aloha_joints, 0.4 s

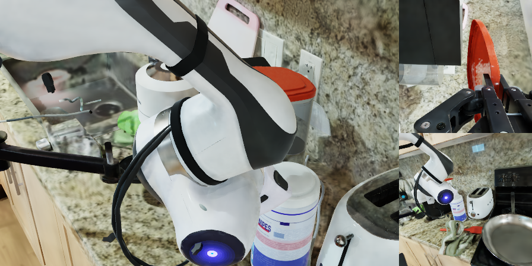R joints 30 14 -20 -132 122 106 -59, 585 310 344, 41 91 0, -1 1 100, 12. Camera 347 -357 742, 19 81 -55, 97 -23 0
[0.532, 0.251, -0.350, -2.299, 2.127, 1.855, -1.030, 0.14]

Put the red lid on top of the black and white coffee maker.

[0.600, 0.289, -0.269, -2.201, 2.230, 1.973, -1.015, 0.00]
